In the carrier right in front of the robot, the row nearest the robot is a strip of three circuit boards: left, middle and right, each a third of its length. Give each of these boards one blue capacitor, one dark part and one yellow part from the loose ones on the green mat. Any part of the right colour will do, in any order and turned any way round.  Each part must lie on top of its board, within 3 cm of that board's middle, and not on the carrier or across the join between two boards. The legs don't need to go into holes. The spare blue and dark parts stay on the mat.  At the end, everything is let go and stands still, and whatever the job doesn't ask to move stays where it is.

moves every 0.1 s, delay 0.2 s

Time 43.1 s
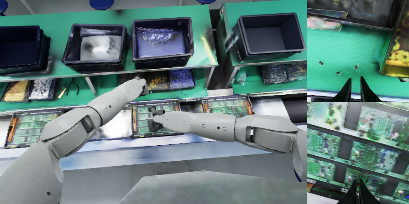C568 R501731302489599506595509531004e598629266 L477730359499598521598497519012e430623266 E494568

R498498505 L501499503
R498498504 L500499503
R498499502 L500499502
R498499501
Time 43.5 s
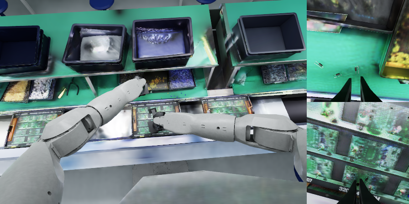C568 R501732301490599505595508531004e598629267 L477730360499598521598497519012e431623267 E494568

R499500500
hold
hold
R499503500 L500504503499500500512
R499504500 L499506505499500500512
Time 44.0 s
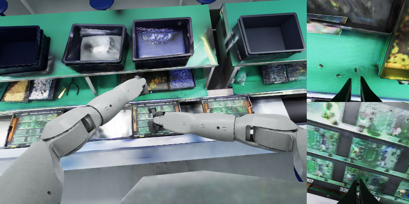C568 R501732301489599505595509531004e598629267 L477730360499598521598497519012e431623267 E494568

R499504499 L501505504500500500507
R500505498 L502504503
R500507497 L501506503
R501507498 L499506504
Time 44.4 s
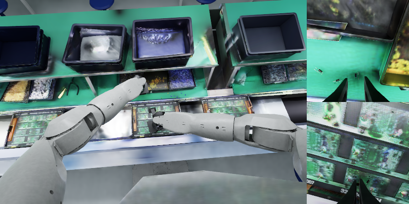C568 R500732302489599505595509531004e598629267 L477731362499598521598497519023e433623268 E494568

R500506498 L500505505
R500504498 L501503503
R501503497 L501501501
R501503497
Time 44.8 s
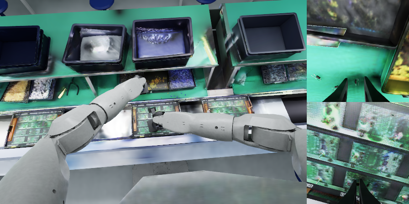C568 R500733303489599506595509531004e597629267 L477733363499598521598497519023e436623269 E494568

R501503498
R501502499 L500502500
L500502500
hold
R501502499
R500502499
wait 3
R500501499500500500514 L500502500500500500476
R500502500500500500508 L500502500500500500476
